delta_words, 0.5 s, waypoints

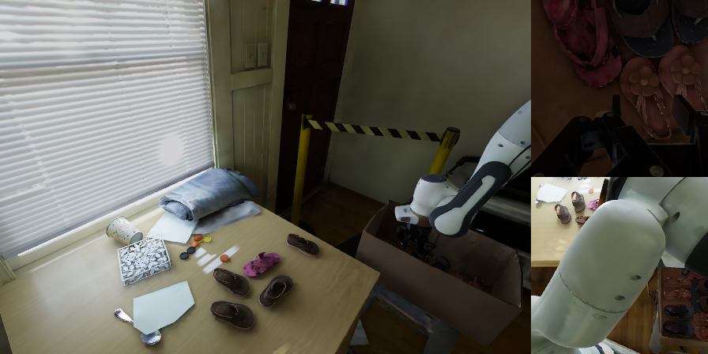R 594 764 712, 8 100 -1, 49 -5 -87, 53. Camera 754, 2 52 85, 100 -3 0

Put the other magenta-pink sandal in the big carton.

R left 32 up 135 near 13 tipaway 3 cw 20 tipleft 4 close 1
